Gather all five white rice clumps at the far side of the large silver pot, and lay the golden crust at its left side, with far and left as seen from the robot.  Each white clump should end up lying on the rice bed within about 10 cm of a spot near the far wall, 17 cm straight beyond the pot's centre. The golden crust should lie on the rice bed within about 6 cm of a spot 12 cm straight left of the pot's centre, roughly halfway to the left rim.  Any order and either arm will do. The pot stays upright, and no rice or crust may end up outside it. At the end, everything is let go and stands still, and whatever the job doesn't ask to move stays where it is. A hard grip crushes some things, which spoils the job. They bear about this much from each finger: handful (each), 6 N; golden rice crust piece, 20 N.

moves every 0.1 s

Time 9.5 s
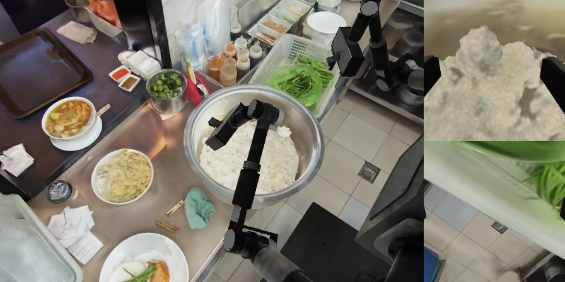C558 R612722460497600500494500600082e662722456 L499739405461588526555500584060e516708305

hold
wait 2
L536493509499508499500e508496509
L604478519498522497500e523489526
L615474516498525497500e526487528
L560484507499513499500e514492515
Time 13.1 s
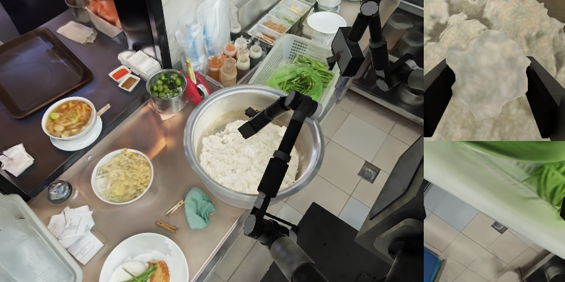C558 R612722460497600500494500600082e662722456 L529736412468590529573504568035e527707313

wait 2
L477509505499500501500e488494498
L431524513497499502500e465482494
L417523510497497503500e462478493
L452509502499497502500e480488496
L490501500
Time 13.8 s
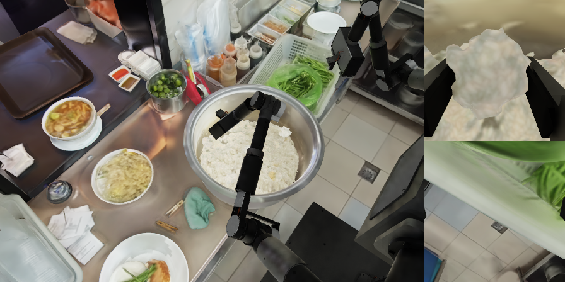C558 R612722460497600500494500600082e662722456 L505744415465590526572508569035e517701311

hold
hold
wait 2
L499505500
L497511501
L497514501
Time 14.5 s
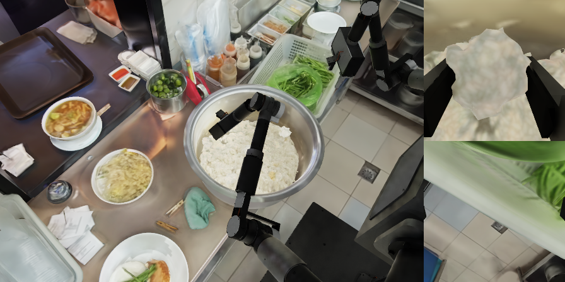C558 R612722460497600500494500600082e662722456 L505747416466590526572507569035e517702311

L498508500
L499506500e508508499
L499506500e509508499
L500506500
L500504500
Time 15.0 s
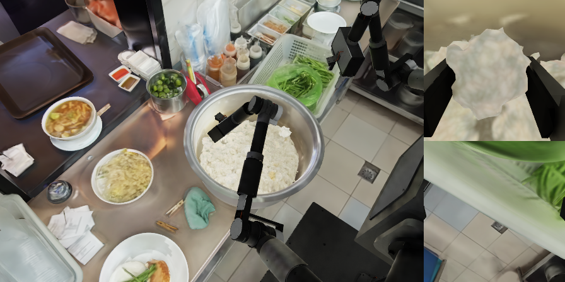C558 R612722460497600500494500600082e662722456 L504750416465590526572508569035e519705311

L500502500500500500512
L500501500500500500512
hold
hold
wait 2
L502488499
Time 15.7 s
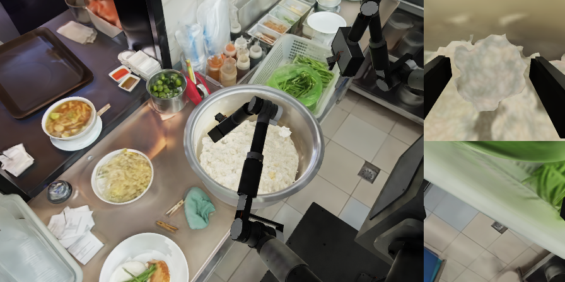C558 R612722460497600500494500600082e662722456 L504750416465590526572508569047e519705311

L505475497
L508475496502501498513
L509482494503502497513
L505490496502502498500
L501498499
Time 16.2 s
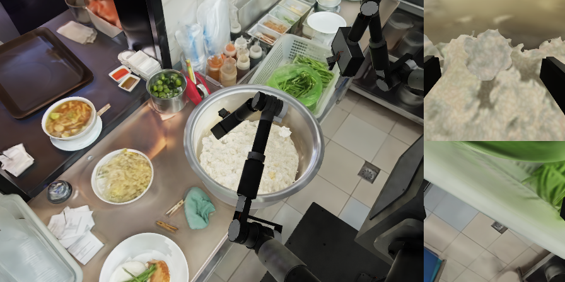C558 R612722460497600500494500600082e662722456 L507740414468590529574504568060e518705310

hold
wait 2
L505497496e499502498
L520490486501500500500e498505494
L538484473502500499500e496510489
L548482461502501498500e495512486
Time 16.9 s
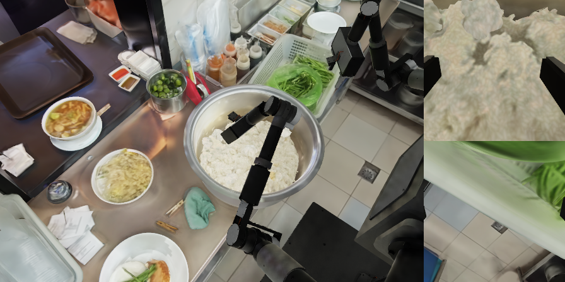C558 R612722460497600500494500600082e662722456 L516737407469590530573503568060e517707307

L549483455e495512485
L541488457501502499500e496511487
L525492472e497507491
L509499489e499503497
L502500498
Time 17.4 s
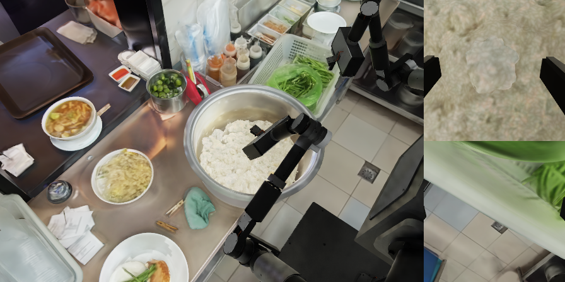C558 R612722460497600500494500600082e662722456 L533731390471590532575500566060e516711302

hold
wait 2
L499506502
L498511503
L497513503e514515495
L497513503e518518495
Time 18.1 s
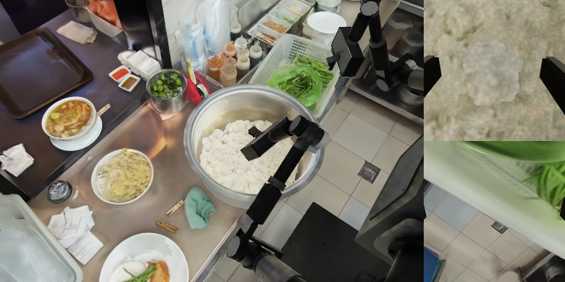C558 R612722460497600500494500600082e662722456 L532735392471590532575500566060e518714301

L500515502
L499514502
L500509502e512511497
L499506501e515512497
L501507501
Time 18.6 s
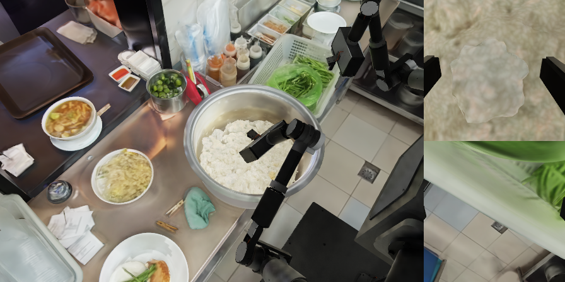C558 R612722460497600500494500600082e662722456 L531741393471590532575500567060e523720299

L500506500500500499490
L499504500500500499490
L499502500500500500481e509506499
L500501500500500500483e509505500
L502501500500500499494
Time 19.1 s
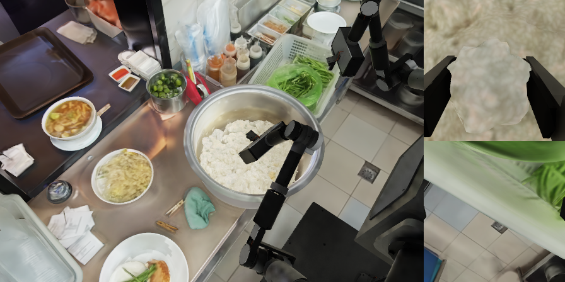C558 R612722460497600500494500600082e662722456 L531742393472590532575500567035e526721298

hold
hold
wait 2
L501491499
L503482497
L500480504503497501500
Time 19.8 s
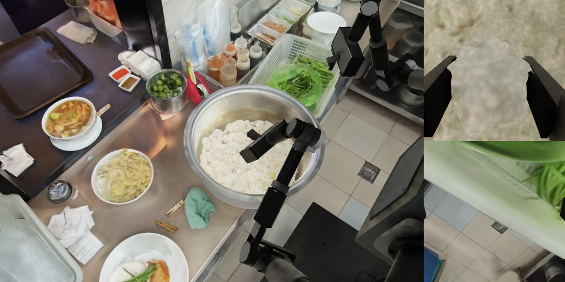C558 R612722460497600500494500600082e662722456 L531738392471590532574500567035e526721299

L495482510507493501500
L497490507505495500500e508502503
L500498502e507503501
hold
hold
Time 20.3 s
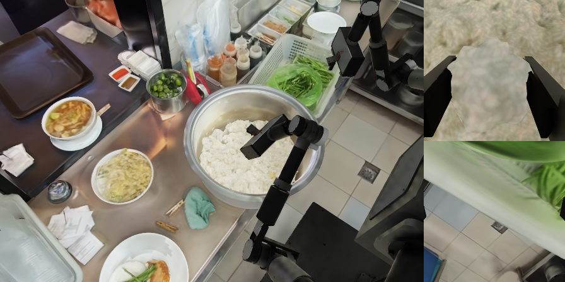C558 R612722460497600500494500600082e662722456 L530734394469588535570496571035e528720301

hold
L499502505e499497502
L496506518e494491507
L491511533501500501500e488483512
L485515543502499502500e484476516
L479517544502498502500e483472517
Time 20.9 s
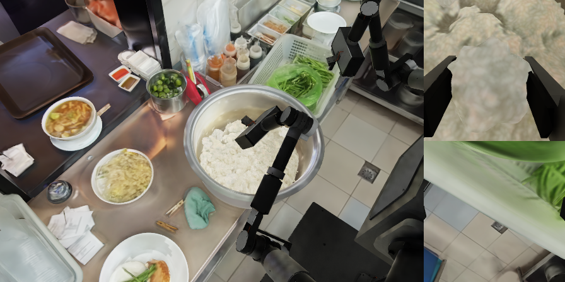C558 R612722460497600500494500600082e662722456 L526740410468587537570495571035e523713306

L473516543502497501500e484469517
L471512536502496500500e486471515
L472508528502495500500e489476512
L481504516501497500500e494485507
L493502505e498495502
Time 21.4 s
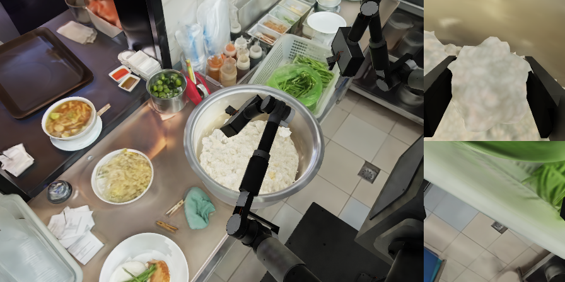C558 R612722460497600500494500600082e662722456 L514746424466586538565493575035e517701312

hold
hold
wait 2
L499506501
L498511503501500501500
L498514503e516516499
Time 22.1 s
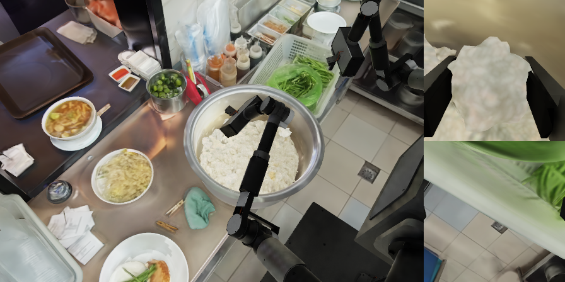C558 R612722460497600500494500600082e662722456 L513748426466586539566492575035e518702312

L499509501e519516499
L502508500
L500507501
L499506501
L499504501e511507501
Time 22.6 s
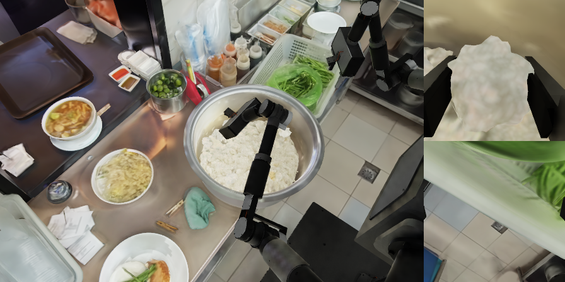C558 R612722460497600500494500600082e662722456 L513751426466585539565492575034e522706311

L500502500500499500513e511507501
L502502500500499499513
L500501500
hold
hold
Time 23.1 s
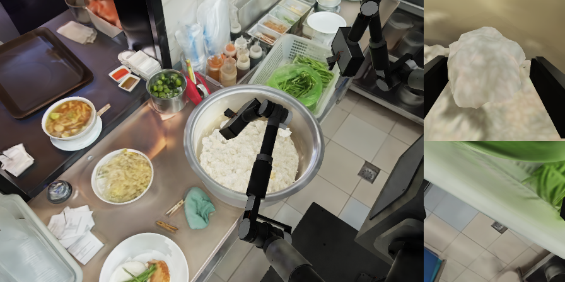C558 R612722460497600500494500600082e662722456 L513752426466586538565492576047e525707312

hold
L502487497
L504475494
L508475495499496494513
L511482496497491488513
L507489500499493492500
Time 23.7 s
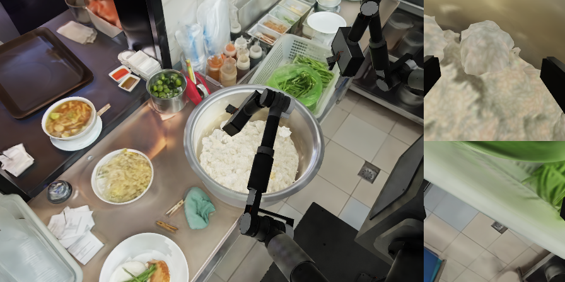C558 R612722460497600500494500600082e662722456 L516743424472590534558488580060e526705314

L502496502
L500500500
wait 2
L504500499500499499500e500500500
L512499498500496494500e500499501
L523498496501492489500e501498501
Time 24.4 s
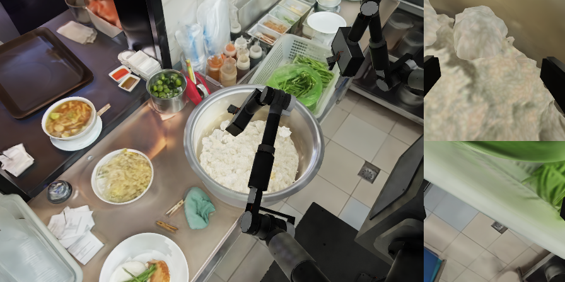C558 R612722460497600500494500600082e662722456 L520743423477592532552484584060e526704315

L533496493501488485500e500499501
L540494491500486481500e501498502
L546491489499485479500e501497503
L548488486497485479500e501496503
L549485484495485480500e501496504
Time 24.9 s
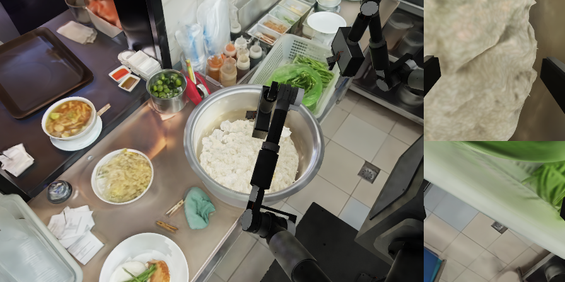C558 R612722460497600500494500600082e662722456 L544738416504596526518473595060e527703316

L546484484494486481500e502496504
L541483483493489483500e501496503
L533486485494491487500e501497502
L525488488495493491500e501498502
L515492492497496495500e500499501
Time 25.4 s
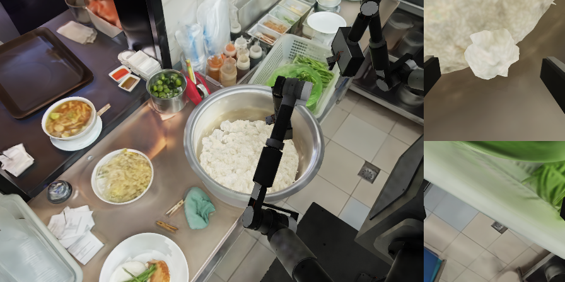C558 R612722460497600500494500600082e662722456 L563731409524595518494483598060e527701318

L505497497e500499500
hold
hold
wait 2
L502505501
L504511502
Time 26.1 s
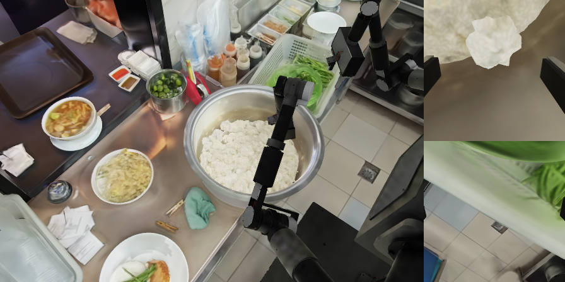C558 R612722460497600500494500600082e662722456 L564732409525595519493483598060e527701318

L505513502499501500500e493497498
L504514502e490496498
L500513502
L501512502
L501507501
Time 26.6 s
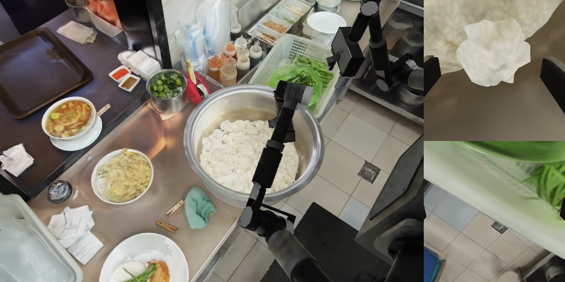C558 R612722460497600500494500600082e662722456 L566738410525595518493484598060e526701317

L501506500
L501507501
L501506501500500499490e495499498
L500504500500500500490e494498498
L498502500500500501480
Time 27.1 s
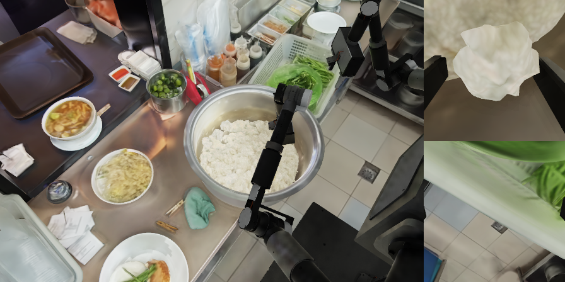C558 R612722460497600500494500600082e662722456 L566741410526595518494484598045e525701316

L500500500500500500483
L500500500500500500495
hold
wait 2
L499491498
L498482497
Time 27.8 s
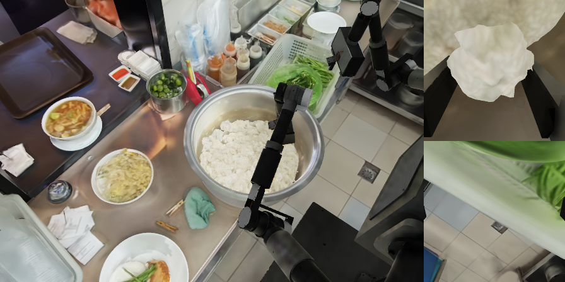C558 R612722460497600500494500600082e662722456 L566739409525595517494484599035e525700317

L493482500501504506500
L488483501502509513500
L493490501501506509500
L499497501
hold
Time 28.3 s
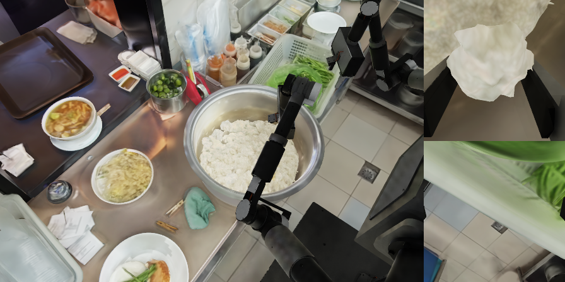C558 R612722460497600500494500600082e662722456 L562733410516597517503482598035e522694319

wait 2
L489504503500501501500e495497499
L459513508500504504500e482489496
L425520512500505508500e469480492
L402519511500504510500e463474489
L403512507501504509500e466475489
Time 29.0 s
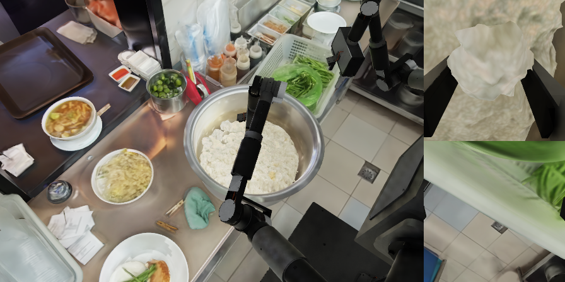C558 R612722460497600500494500600082e662722456 L531741414506598517513482598035e512687316

L433505503501502506500e477482491
L472501500e491492497
L495500500
hold
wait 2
L500505502
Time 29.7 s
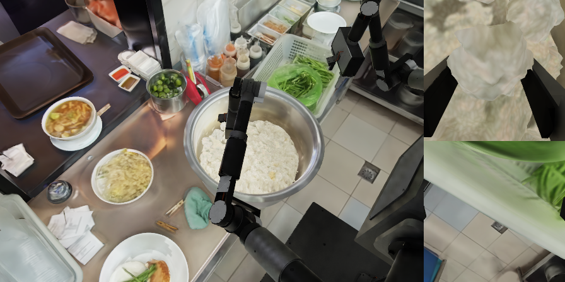C558 R612722460497600500494500600082e662722456 L518742415502598517514482597035e507684314

L499511505
L500512505e515512505
L501510503e515515504
L504508502
L501505501
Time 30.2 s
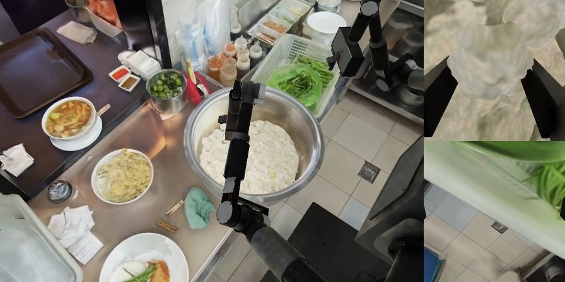C558 R612722460497600500494500600082e662722456 L519747417502598517515483597035e511688316

L500504501
L500502500500500500512e506505502
L500501500499500500512e505505501
hold
hold
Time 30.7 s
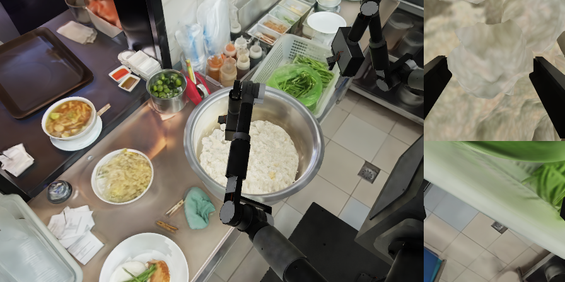C558 R612722460497600500494500600082e662722456 L518748417502599517515483597047e513688316

hold
hold
L500487497
L500474495
L498475493496496505513
L498482489492492510513
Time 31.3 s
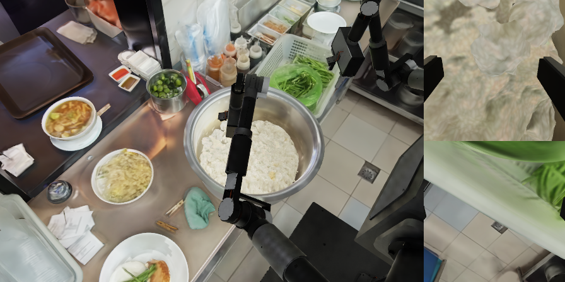C558 R612722460497600500494500600082e662722456 L518740414497599512511489599058e512686317

L501490495495496507500
L501497500e506500504
Le504503501
hold
hold
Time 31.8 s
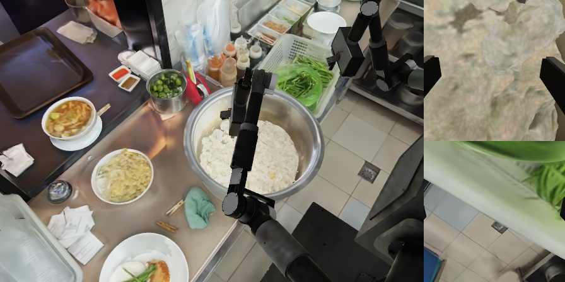C558 R612722460497600500494500600082e662722456 L518738413493599509509492599060e514684319

hold
L500500496499499500500e499502499
L499500484498498502500e495507494
L498501469496497504500e490514487
L498502456494496505500e487519482
L498502447494495506500e486523477
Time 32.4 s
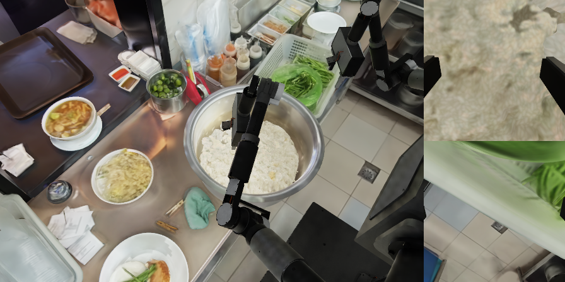C558 R612722460497600500494500600082e662722456 L518738397486599501504499600060e510690314

L498501443494495507500e486523475
L498501441494495507500e486522474
L499500446495496507500e488520475
L499500458497497505500e492515481
L499500475499498503500e495509488
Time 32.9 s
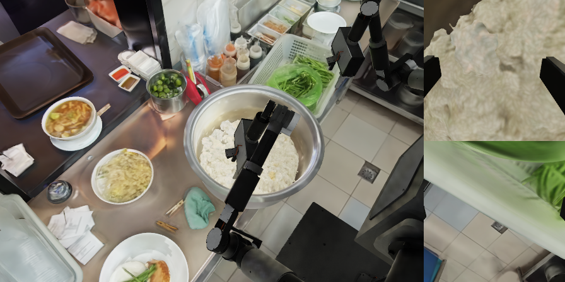C558 R612722460497600500494500600082e662722456 L517738371475597491496508600060e504700302

L499500491e498504495
hold
hold
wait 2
L498506498
L496511497
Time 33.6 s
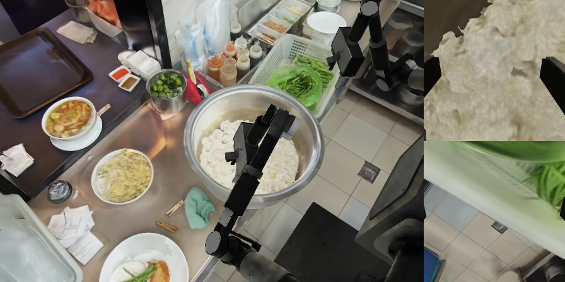C558 R612722460497600500494500600082e662722456 L516739369474596491495508600060e504702300

L496513496e512519495
L498508498e517521498
L502510499
L499511499
L498512498e512514497
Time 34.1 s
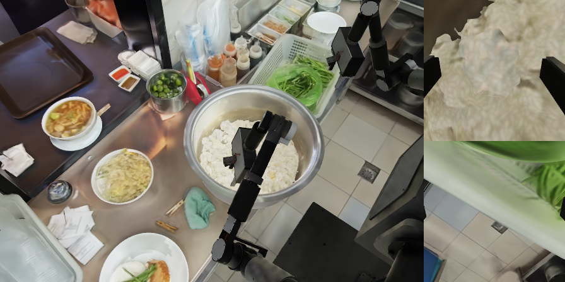C558 R612722460497600500494500600082e662722456 L515744368474596491495508600060e508708298

L498509498e515515498
L502508499
L500507499
L499505499499500500490
L499504500499500500490e512509501
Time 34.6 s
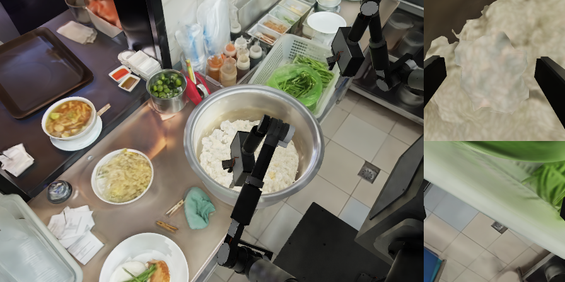C558 R612722460497600500494500600082e662722456 L514748367474596491495508600052e511713297

L500502500500500500481e512509501
L502502500500500499483
L500500500500500500494
hold
hold
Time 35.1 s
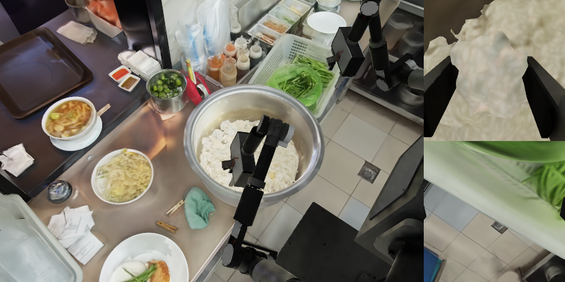C558 R612722460497600500494500600082e662722456 L514749367474596490495509599035e514714297

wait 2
L501491501
L503482502
L502482507502505495500
L500484512505511489500
L498490507503507493500
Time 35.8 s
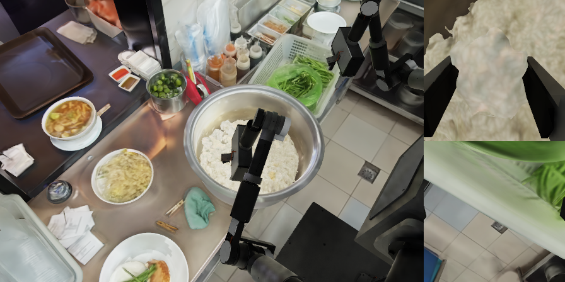C558 R612722460497600500494500600082e662722456 L515741370482598496505505600035e512712298

L498496502
L500500500e504503501
Le504503501
hold
hold
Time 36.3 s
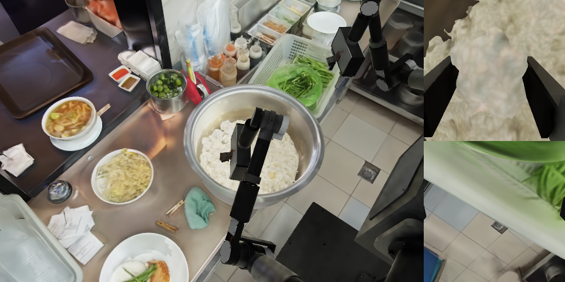C558 R612722460497600500494500600082e662722456 L515741371483598496505505600035e513711299

hold
L499501504e501498503
L497501516500501499500e501491510
L494501531500502496500e501482518
L493500541500503495500e502475524
L493499546501504494500e503470527
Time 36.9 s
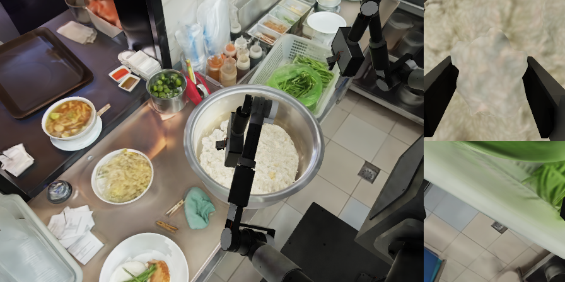C558 R612722460497600500494500600082e662722456 L512742385489599497510504599035e513704306

L494498547501503493500e504467528
L495498543502503494500e505467526
L496498537502503494500e506470522
L498498527501502495500e506476517
L500497516e504485511
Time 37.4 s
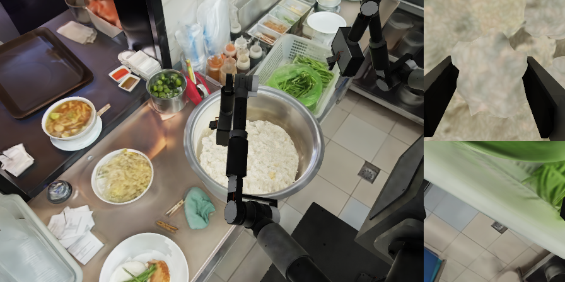C558 R612722460497600500494500600082e662722456 L510742404499600499515501599035e516689318

L500498506e501495503
hold
hold
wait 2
L500506500501500499500
L500512500
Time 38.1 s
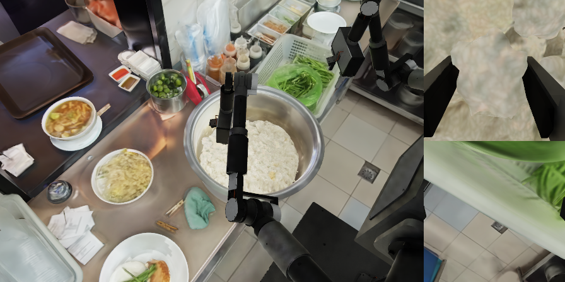C558 R612722460497600500494500600082e662722456 L511742405500600501515499599035e516688318

L500515499
L500509499e490497495
L500506499e489494496
L496506499
L499506500
